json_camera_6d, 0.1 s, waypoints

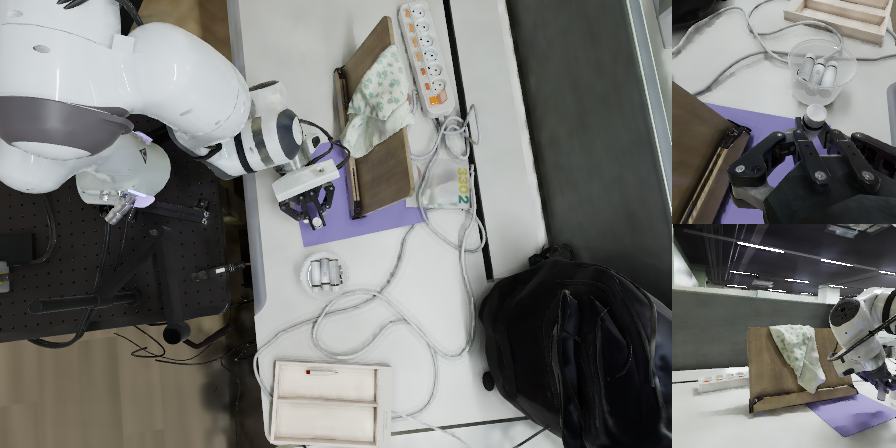R -45 -4 1016, 29 76 58, -92 38 -5, 23. Camera 1084, 0 -12 -99
{"arm": {"position": [-0.045, -0.004, 1.016], "rotation": [0.256, 0.520, -0.815, -0.924, 0.381, -0.047], "gripper": 0.023}}

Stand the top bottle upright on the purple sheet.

{"arm": {"position": [-0.041, -0.008, 1.030], "rotation": [0.260, 0.539, -0.801, -0.924, 0.381, -0.043], "gripper": 0.000}}
